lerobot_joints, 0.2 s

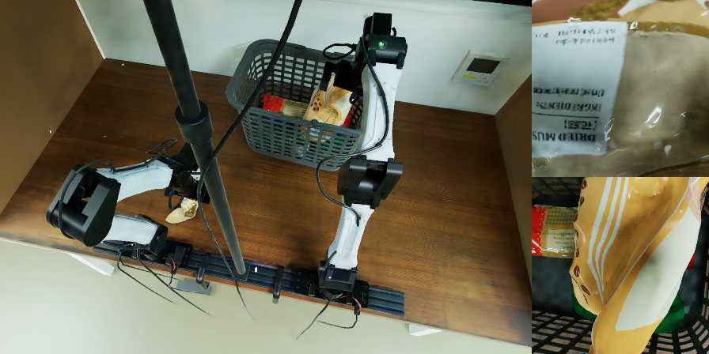R joints 4 115 139 -87 -11 10, 439 -187 324, 45 22 -87, 2 -97 -23, 118. L joints -16 72 26 -31 -5 -13, 203 206 28, 25 0 -97, 0 -100 0, 105. Camera -222 -116 963, 49 10 -86, 20 -98 0
{"right_j1.pos": 4.2, "right_j2.pos": 114.8, "right_j3.pos": 139.5, "right_j4.pos": -86.9, "right_j5.pos": -10.6, "right_j6.pos": 9.8, "right_grip.pos": 99, "left_j1.pos": -16.3, "left_j2.pos": 71.5, "left_j3.pos": 26.1, "left_j4.pos": -30.6, "left_j5.pos": -4.7, "left_j6.pos": -13.3, "left_grip.pos": 88}

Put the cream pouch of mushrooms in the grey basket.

{"right_j1.pos": 5.8, "right_j2.pos": 92.4, "right_j3.pos": 114.2, "right_j4.pos": -78.8, "right_j5.pos": -5.4, "right_j6.pos": 5.5, "right_grip.pos": 100, "left_j1.pos": -16.2, "left_j2.pos": 73.6, "left_j3.pos": 24.1, "left_j4.pos": -28.0, "left_j5.pos": -4.5, "left_j6.pos": -12.0, "left_grip.pos": 89}
